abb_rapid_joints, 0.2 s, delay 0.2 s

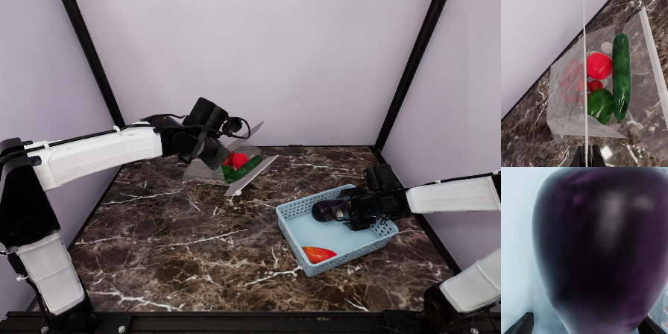R joints 19 86 35 -3 -9 -89, 328 -288 42, 53 29 -80, 79 17 59, 80. L joints -45 101 92 -37 -25 13, 391 112 237, 74 -14 -66, -54 -71 -45, 1. Camera -180 8 658, 77 1 -64, 0 -100 -1
T_ROB_R: MoveAbsJ [18.7,85.8,35.2,-3.2,-8.5,-88.6], vmax, fine, tool0;
T_ROB_R: g_MoveTo 80.1;
T_ROB_L: MoveAbsJ [-45.3,101.1,91.6,-36.6,-25.4,13.1], vmax, fine, tool0;
T_ROB_L: g_MoveTo 1.4;

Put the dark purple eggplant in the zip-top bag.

T_ROB_R: MoveAbsJ [19.4,87.1,36.3,-1.9,-10.5,-88.1], vmax, fine, tool0;
T_ROB_R: g_MoveTo 54.8;
T_ROB_L: g_MoveTo 0.0;
